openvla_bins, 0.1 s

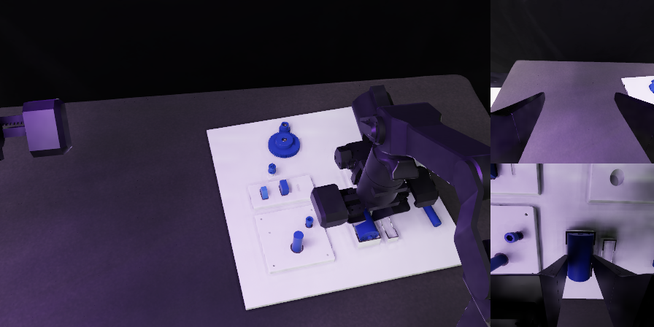R 197 90 809, -1 56 83, 97 -19 13, 27. L -302 -47 620, -9 -21 97, 99 -10 7, 86. Camera 735, -1 -63 -78

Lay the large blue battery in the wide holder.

128 129 129 128 128 128 0 128 128 128 128 128 128 255
